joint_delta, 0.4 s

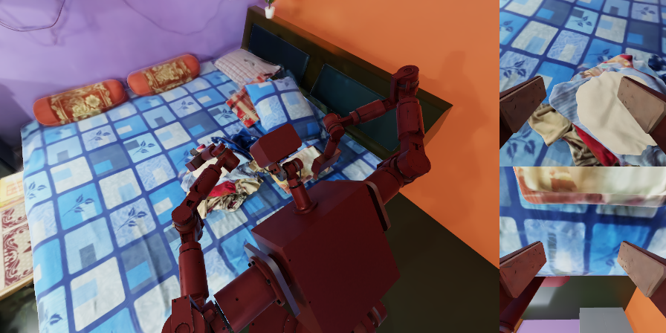R joints 63 42 -36 -114 90 65 62, 273 -417 178, 1 -2 -100, 1 -100 2, 74. L joints -38 111 -2 -40 -40 79 -82, 652 83 254, 64 17 -75, 27 -96 1, 74. Camera -87 306 1127, 50 -38 -78, -59 -81 1

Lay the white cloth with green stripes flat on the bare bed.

L499498501503499501502500
